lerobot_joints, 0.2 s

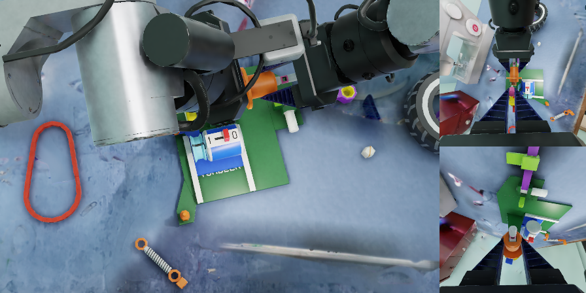R joints 86 -156 -87 -80 -140 50 -4, 454 -92 130, 8 56 -83, -93 -25 -26, 36. L joints -100 50 -61 -105 84 73 85, 416 -42 255, 33 -41 -85, -94 -25 -25, 13. Camera 155 -2 858, 27 -3 -96, -1 -100 3
{"right_j1.pos": 86.4, "right_j2.pos": -156.5, "right_j3.pos": -87.0, "right_j4.pos": -79.6, "right_j5.pos": -140.3, "right_j6.pos": 49.9, "right_j7.pos": -4.3, "right_grip.pos": 35, "left_j1.pos": -99.6, "left_j2.pos": 50.4, "left_j3.pos": -61.2, "left_j4.pos": -105.3, "left_j5.pos": 84.5, "left_j6.pos": 73.0, "left_j7.pos": 84.8, "left_grip.pos": 13}

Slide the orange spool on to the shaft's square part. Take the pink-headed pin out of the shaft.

{"right_j1.pos": 86.5, "right_j2.pos": -156.6, "right_j3.pos": -87.2, "right_j4.pos": -79.4, "right_j5.pos": -140.7, "right_j6.pos": 50.3, "right_j7.pos": -4.9, "right_grip.pos": 47, "left_j1.pos": -99.6, "left_j2.pos": 50.4, "left_j3.pos": -61.2, "left_j4.pos": -105.3, "left_j5.pos": 84.5, "left_j6.pos": 73.0, "left_j7.pos": 84.8, "left_grip.pos": 0}
